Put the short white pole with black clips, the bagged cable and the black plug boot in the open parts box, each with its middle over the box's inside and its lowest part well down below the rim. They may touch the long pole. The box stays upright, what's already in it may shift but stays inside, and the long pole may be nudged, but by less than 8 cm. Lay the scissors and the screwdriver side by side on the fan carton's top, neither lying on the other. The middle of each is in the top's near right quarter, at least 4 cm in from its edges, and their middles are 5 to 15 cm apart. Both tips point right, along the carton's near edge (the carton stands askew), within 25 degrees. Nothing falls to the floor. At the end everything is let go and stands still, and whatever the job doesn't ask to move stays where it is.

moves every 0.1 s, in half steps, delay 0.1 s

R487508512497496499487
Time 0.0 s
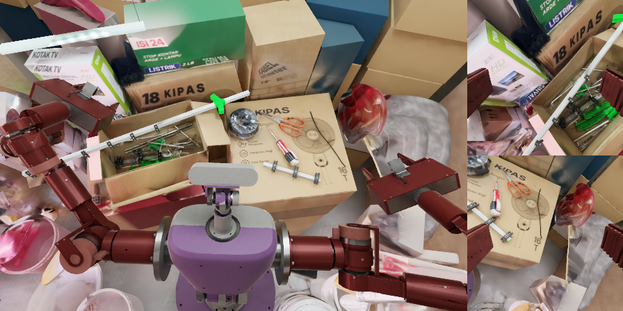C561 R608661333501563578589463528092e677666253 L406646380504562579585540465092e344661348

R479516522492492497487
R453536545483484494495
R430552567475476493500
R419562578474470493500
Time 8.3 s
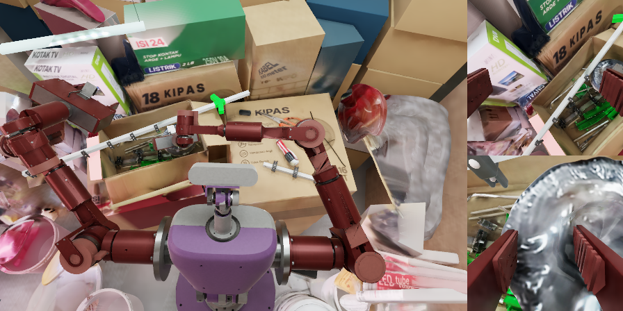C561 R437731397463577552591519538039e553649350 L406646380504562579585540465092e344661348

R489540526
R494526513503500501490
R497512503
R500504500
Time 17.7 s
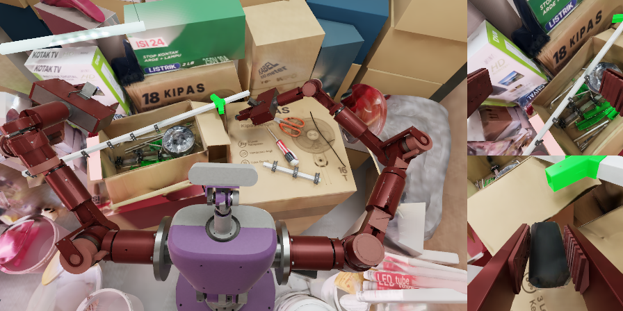C561 R508715415423564509531525592026e638684357 L406646380504562579585540465092e344661348

R405456426480532478490
R397464432483534479490
R389476439485536480490
R384486443485536480490
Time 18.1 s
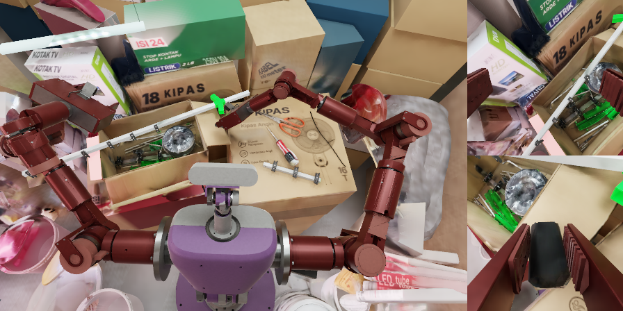C561 R487706400437576516558532575026e620660358 L406646380504562579585540465092e344661348

R381498451486536482490
R377504457489536483490
R378516459491534482490
R377524457491534484490
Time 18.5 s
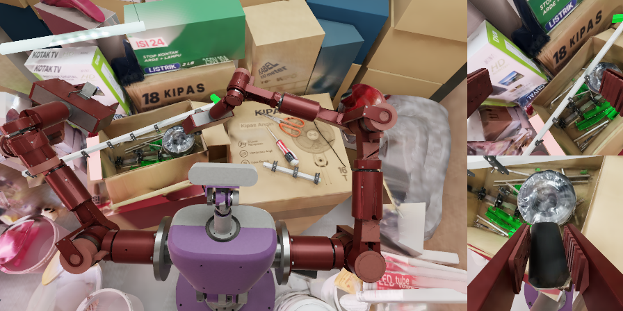C561 R463706390453586522580530551026e588645356 L406646380504562579585540465092e344661348

R394560463489524489490
R412588469486514493490
R442606478485506495490
R460612482487500499490
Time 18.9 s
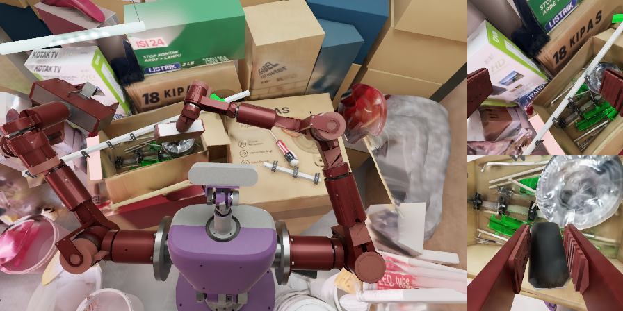C561 R442719384463591521589528536026e561647352 L406646380504562579585540465092e344661348

R475602486487498501490
R481588490489498500490
R488570492492498501490
R493556494494498502490e499550520
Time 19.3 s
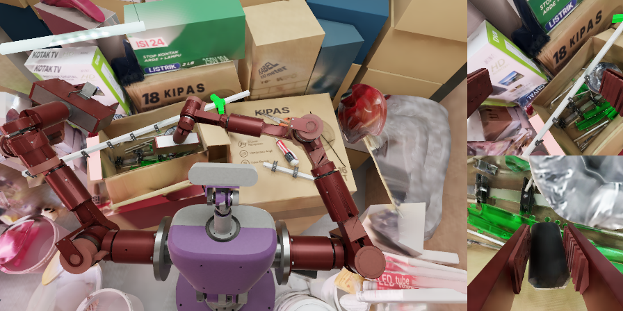C561 R437739381463592513589531534026e555659356 L406646380504562579585540465092e344661348

R497536497e500542517
R497524497496500500490
R499512498
R501504497
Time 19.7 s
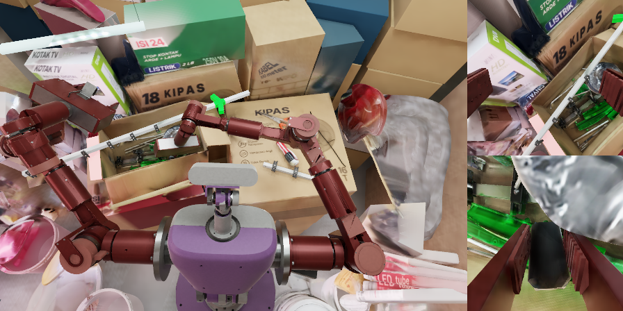C561 R436745382462592512588533533026e555666359 L406646380504562579585540465092e344661348

hold
hold
R501500497500500500516
R501500497500500500516
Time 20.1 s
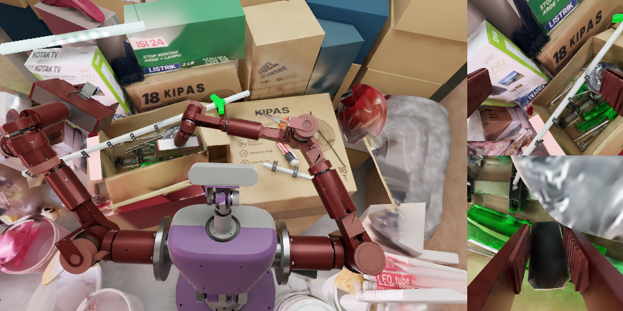C561 R436745382462592511588533533028e555666359 L406646380504562579585540465092e344661348

R501484497500500500510
R503466501
R512428502e513480499
R520394503499502498500e519464492
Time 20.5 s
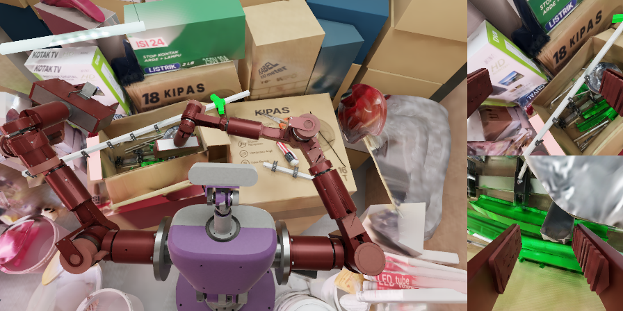C561 R437741380462592510589533533042e556664359 L406646380504562579585540465092e344661348

R548386513497508497500
R570388519494510496500
R596408528493514492500
R610428527493516492500
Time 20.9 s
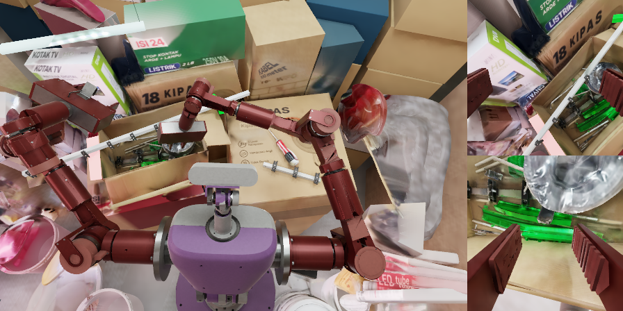C561 R449719383466594509591530527042e563655358 L406646380504562579585540465092e344661348

R624454530494518490500
R632472527492520490500
R636486521492520490500
R636494516492520490500
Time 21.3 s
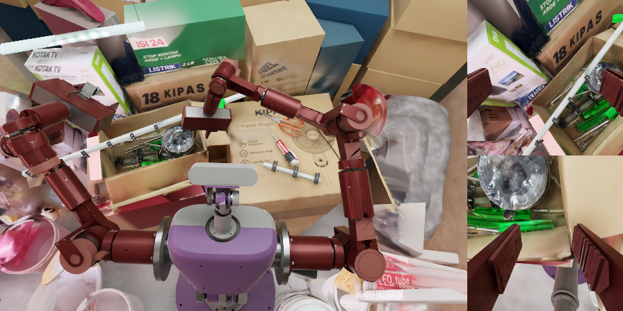C561 R475710388474596507596525513042e581648358 L406646380504562579585540465092e344661348

R635502504494518490500
R638508494494518490500
R634514478494518491500
R632520468494518491500e605480466
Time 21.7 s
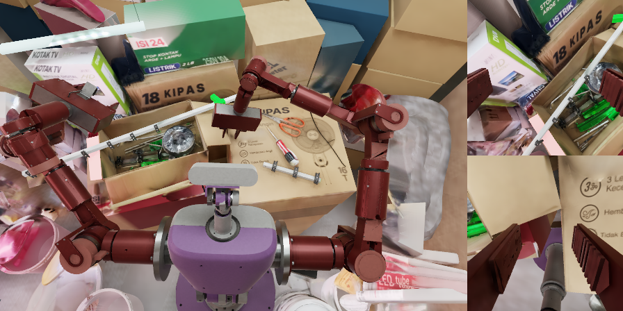C561 R503712388483598504598518499042e602646356 L406646380504562579585540465092e344661348

R628526459496516491500e601480457
R626528453496516491500
R625530452496516491500
R623530452496516491500
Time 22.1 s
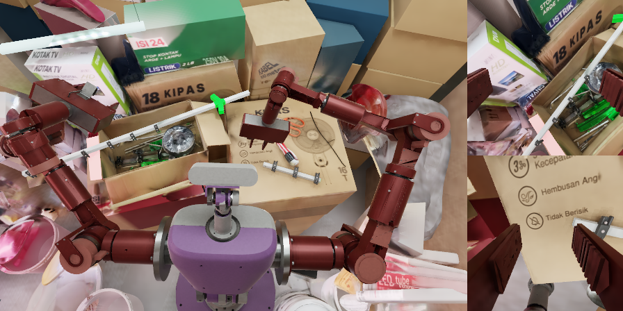C561 R530717379490599503599510486042e623643348 L406646380504562579585540465092e344661348

R623530452496516491500
R622530450497516493500
R609526456497514493500e579498434
R595522464498512494500e563498438
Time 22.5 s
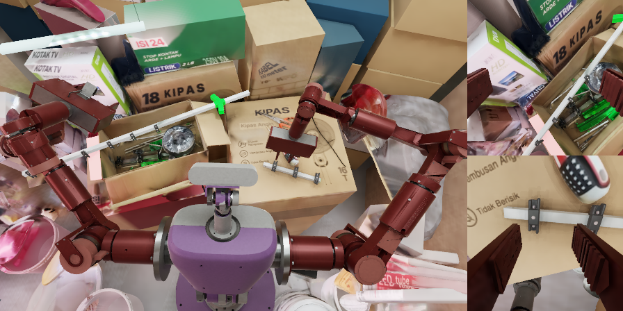C561 R556724369497600500597503475042e642644337 L406646380504562579585540465092e344661348

R564514476500508496500
R539508484501506497500
R517502493
R504500498
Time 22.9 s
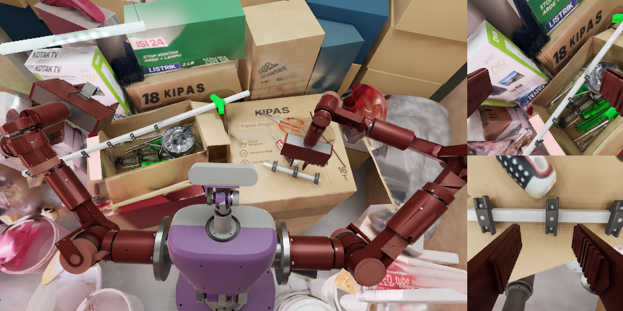C561 R568726364500600500595500470042e650644329 L406646380504562579585540465092e344661348

hold
hold
R503520501500500500506
R503538501500500500506
R503554501
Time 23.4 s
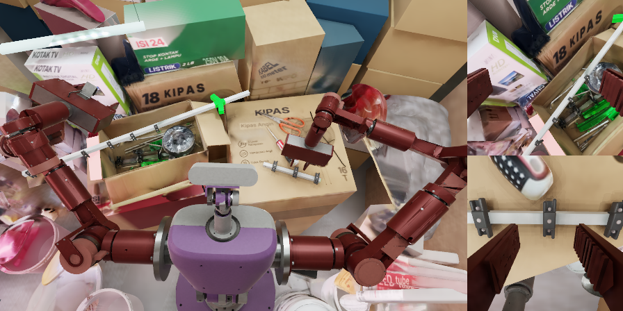C561 R568728364500600501595500470046e651644328 L406646380504562579585540465092e344661348

R502566499
R502550499
R502530499
R500512500e496492500
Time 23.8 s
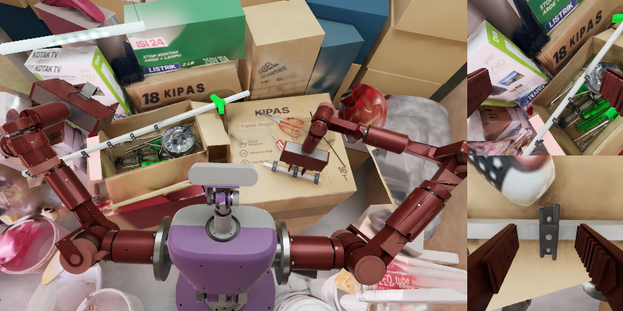C561 R569739364500600500595500470047e652647331 L406646380504562579585540465092e344661348

Re495490498
hold
hold
hold
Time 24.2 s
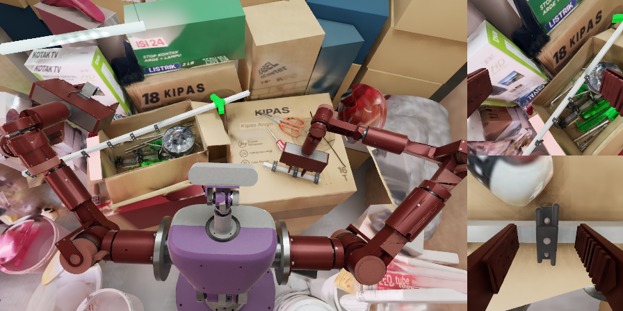C561 R569741363500600500595500470047e651647331 L406646380504562579585540465092e344661348

R500500500500500500460
R500500500500500500460
R500500500500500500473
R500500500500500500484
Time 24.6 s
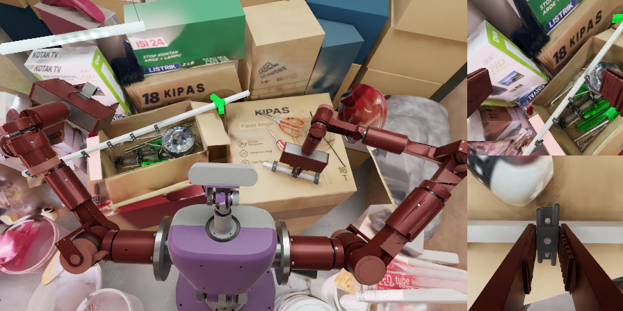C561 R569741363500600500595500470016e651647331 L406646380504562579585540465092e344661348

R500500500500500500484
R500500500500500500484
R494486502
R489470505501498502490
R470438516503494503490
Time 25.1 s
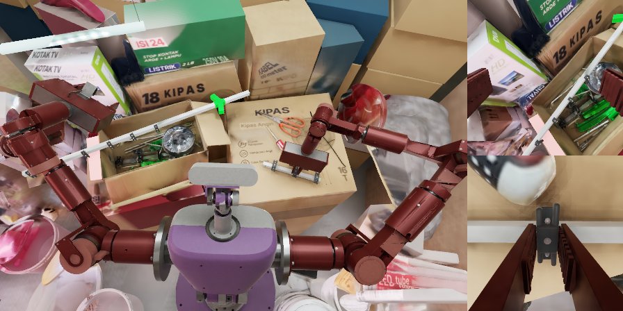C561 R568739364500600500595500470016e650646331 L406646380504562579585540465092e344661348

R454412525504492505490
R426414536507488508490
R408424546508486510490
R395440551508484510490e425468534
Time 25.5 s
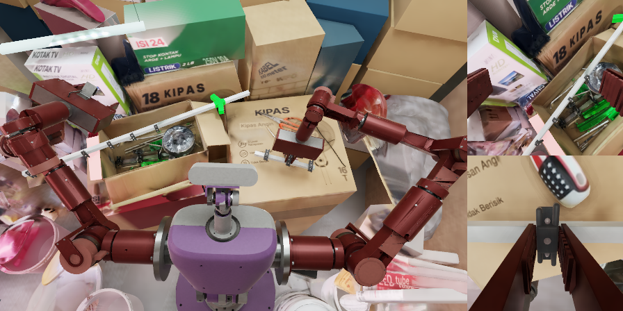C561 R556723370495600504597505477016e643641333 L406646380504562579585540465092e344661348

R390450553510484509490e420472537
R390454553512484508490
R387454552512482508490
R382460545512482508490
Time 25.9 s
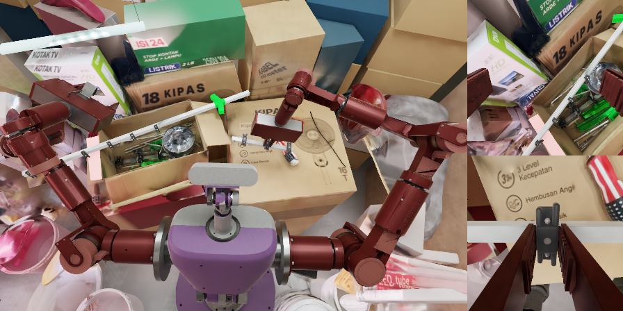C561 R534711382488599511599513490016e627636341 L406646380504562579585540465092e344661348

R380464540513482510490
R376468531513482510490
R372472524512482508490
R369480512512482508490
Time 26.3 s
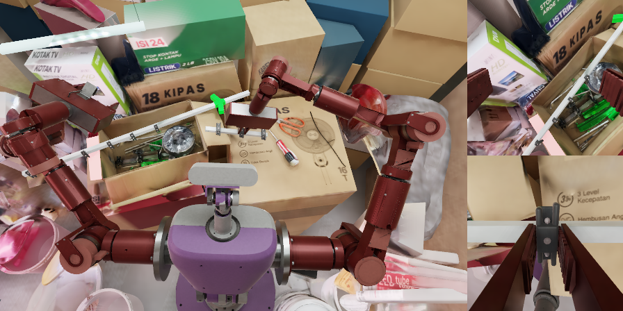C561 R512704389480597517598520502016e612635347 L406646380504562579585540465092e344661348

R368486504512484508490
R368494493513484506490e403490500
R367500487513484506490e401492495
R370502482513484506490
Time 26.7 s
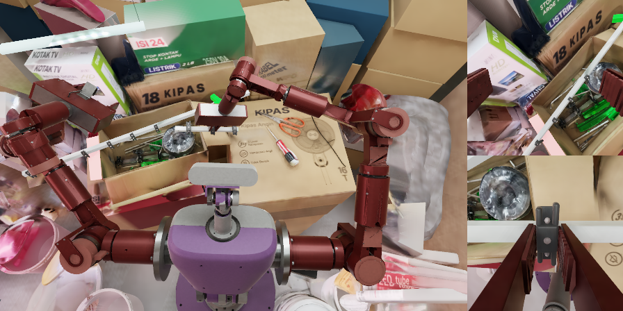C561 R480701390471593523595525518016e590635350 L406646380504562579585540465092e344661348

R368504478514484507490
R371510475513486506490
R374512476512486504490
R403548479504488500490
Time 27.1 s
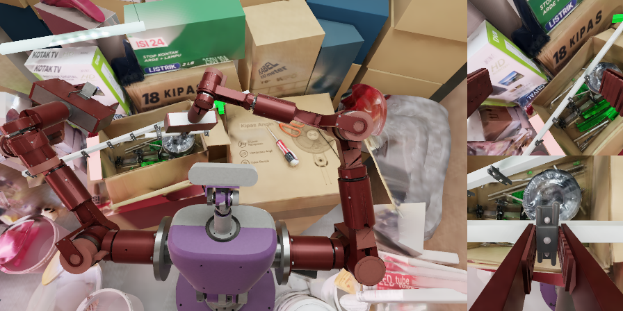C561 R453702386465589529591527531016e570637348 L406646380504562579585540465092e344661348

R432582480497492497490
R466606486489494494490
R487614490484496493490
R498604490484498493490
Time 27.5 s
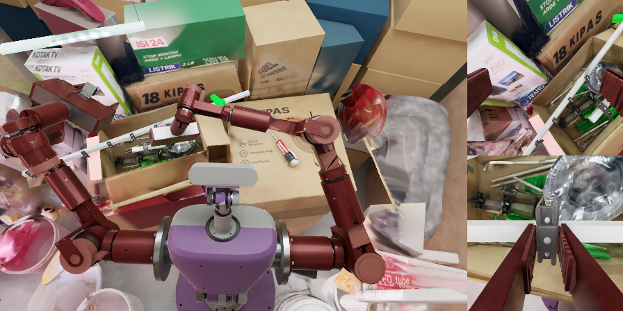C561 R441719382465591523590526535016e557646350 L406646380504562579585540465092e344661348

R501590493485498495490
R502570495488498496490e492560527
R503556497490500496490e493556525
R498536496492500497490
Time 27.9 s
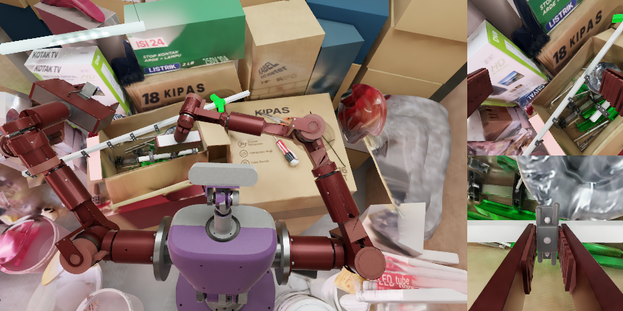C561 R441736382468594514591526534016e555657355 L406646380504562579585540465092e344661348

R499522498
R499510498
hold
hold
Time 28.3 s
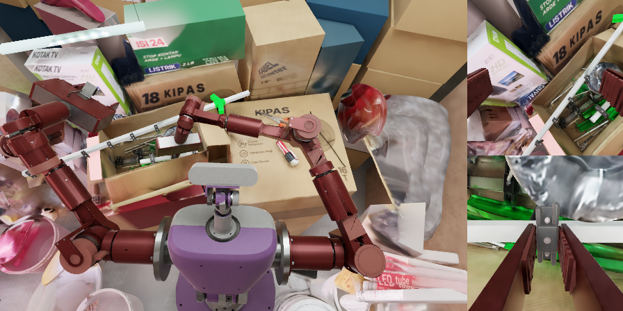C561 R441740381469594512591526533016e554661357 L406646380504562579585540465092e344661348

hold
R501500502500500500540
R500498500498500501540
R502482499500500500538
R504468500500500500513
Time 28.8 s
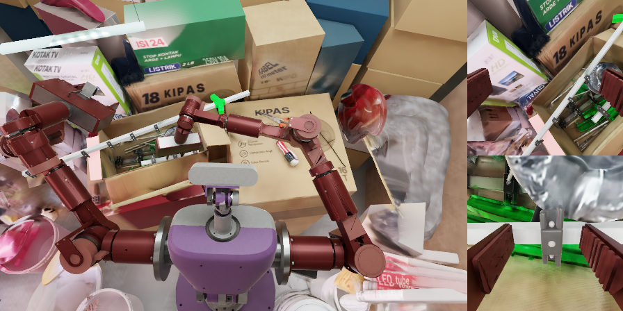C561 R441740381469594511591526533059e554661357 L406646380504562579585540465092e344661348

R518434501e515484500
R530404505499498498500e522470495
R552394516500496494500
R569396522499496492500
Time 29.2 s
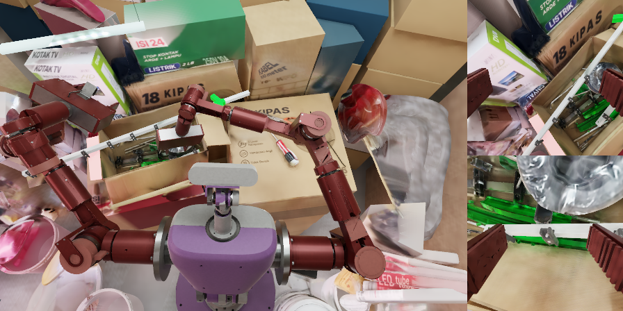C561 R446725382471595510591524534067e558656356 L406646380504562579585540465092e344661348

R595420526497498493500
R613444528496496491500
R625468527498496490500
R628484524498496490500
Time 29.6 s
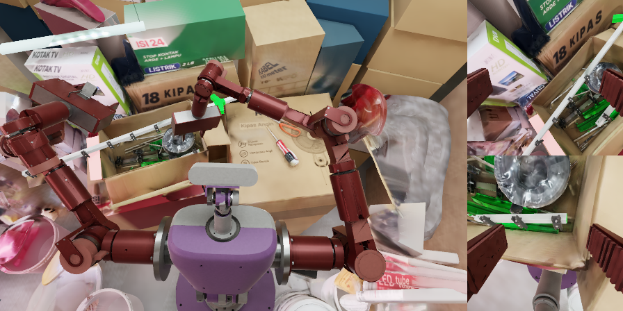C561 R467710387477597508591518537067e571648356 L406646380504562579585540465092e344661348

R631496520496496491500
R632500518496496491500
R633508513496496491500
R631514510497496493500
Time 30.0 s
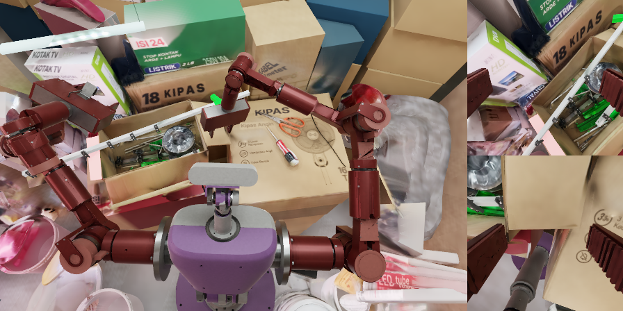C561 R494710391484599506591512540067e591647358 L406646380504562579585540465092e344661348

R631522503497496493500
R632528501498496490500
R630530497498496490500
R628532496496496491500
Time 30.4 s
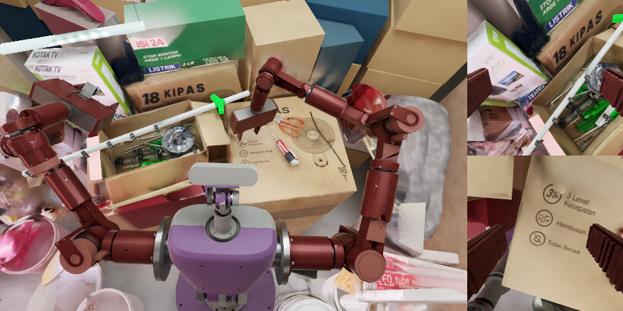C561 R518714392490599504590508543067e610647356 L406646380504562579585540465092e344661348

R628534496496496491500
R628534496497496493500e587502460
R611530496497498493500e573500462
R594522497498498494500
